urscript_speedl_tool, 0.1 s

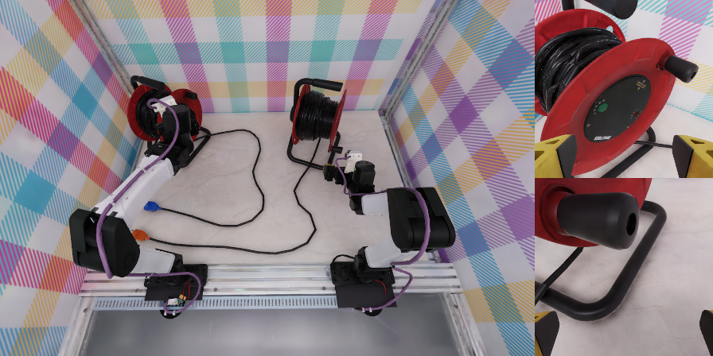R 277 784 511, -11 45 88, 99 7 9, 94. L -303 579 561, -38 35 86, 90 -9 43, 63. Camera 858, -1 86 50, 100 1 0

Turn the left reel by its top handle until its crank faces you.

speedl(in_tool([0.000, 0.000, 0.000, 0.00, 0.00, 0.00]), a=5) # right
rq_move(0) # right
speedl(in_tool([0.188, 0.036, 0.115, 0.39, 0.16, -0.22]), a=5) # left
rq_move(82) # left
